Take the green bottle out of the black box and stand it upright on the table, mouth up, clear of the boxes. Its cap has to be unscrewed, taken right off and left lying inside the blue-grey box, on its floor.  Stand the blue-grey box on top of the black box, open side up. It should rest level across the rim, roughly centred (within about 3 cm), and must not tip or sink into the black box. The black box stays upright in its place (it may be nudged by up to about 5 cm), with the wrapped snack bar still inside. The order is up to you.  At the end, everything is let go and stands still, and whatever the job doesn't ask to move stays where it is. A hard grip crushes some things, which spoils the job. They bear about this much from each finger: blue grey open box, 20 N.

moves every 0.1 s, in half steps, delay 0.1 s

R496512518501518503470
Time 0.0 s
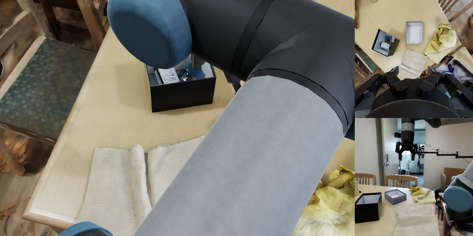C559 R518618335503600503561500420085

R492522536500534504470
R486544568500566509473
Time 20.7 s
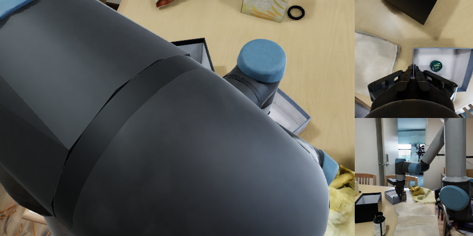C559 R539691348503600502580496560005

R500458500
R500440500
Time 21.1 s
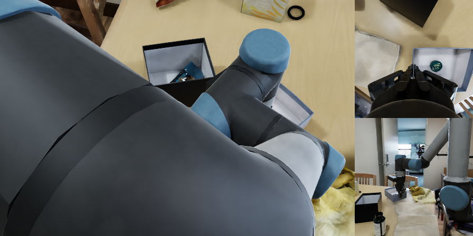C559 R539683348503600502580496560005

R501470503
R502484501
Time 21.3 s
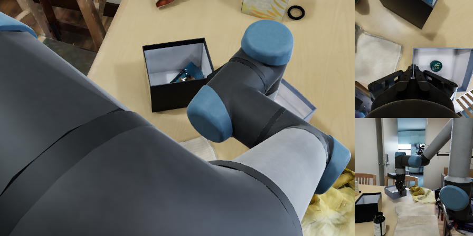C559 R539679348503600502580496560005

R501496503
R504498502
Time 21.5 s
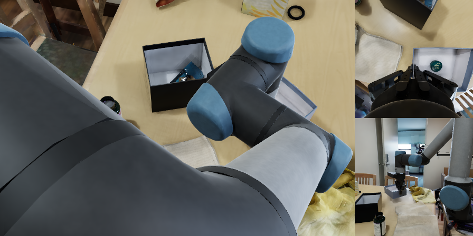C559 R539679348503600502580496560005

hold
hold
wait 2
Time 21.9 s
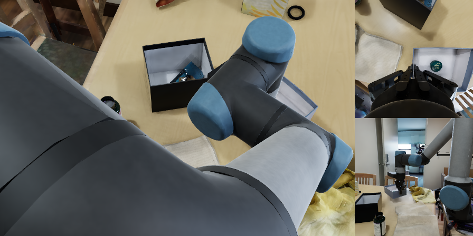C559 R539679348503600502580496560005

R497480503
R491462505
R478434514
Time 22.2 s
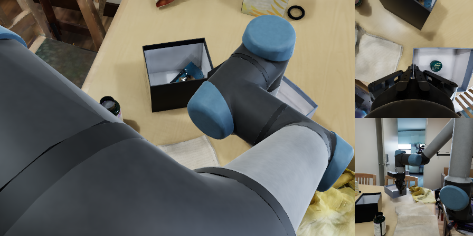C559 R539676348503600502580496560005

R466420522
R444410536
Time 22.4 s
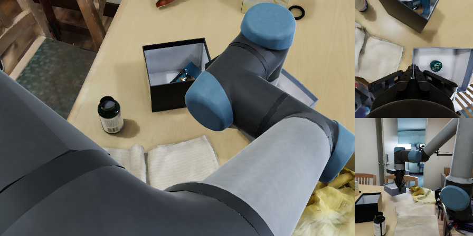C559 R536669350503600502580496560005

R429414544
R410430555
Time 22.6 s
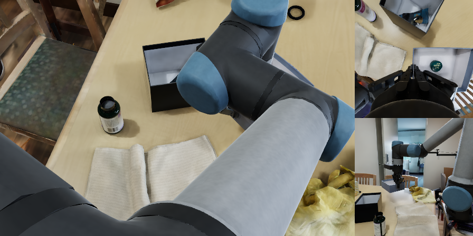C559 R532663353503600502580496560005

R402446558
R394466563
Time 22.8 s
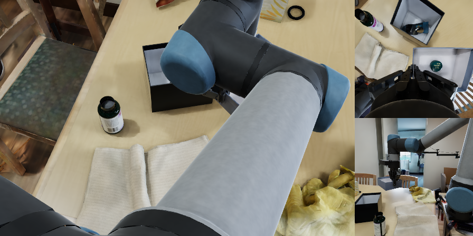C559 R521656359503600502580496560005

R391478564
R392498567
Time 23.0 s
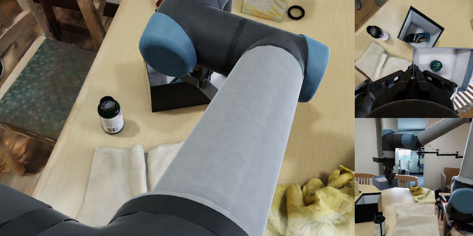C559 R511653365503600503580496560005

R392512567
R408532556
